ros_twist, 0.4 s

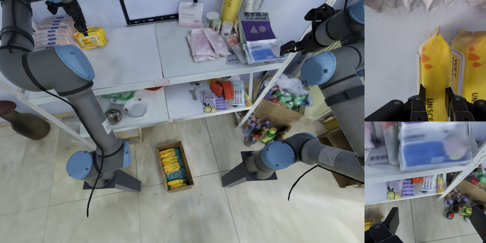R 378 -493 1180, 49 -1 -87, -1 -100 1, 87. L 701 490 1080, 0 0 -100, 99 14 0, 23. Camera -180 -3 1691, 45 -2 -89, -5 -100 0

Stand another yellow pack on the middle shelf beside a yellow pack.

right_twist: {linear: {x: 0.000, y: 0.000, z: 0.000}, angular: {x: 0.00, y: 0.00, z: 0.00}}
right_gripper: {position: 0.087}
left_twist: {linear: {x: 0.000, y: 0.000, z: -0.024}, angular: {x: 0.00, y: 0.00, z: 0.00}}
left_gripper: {position: 0.004}
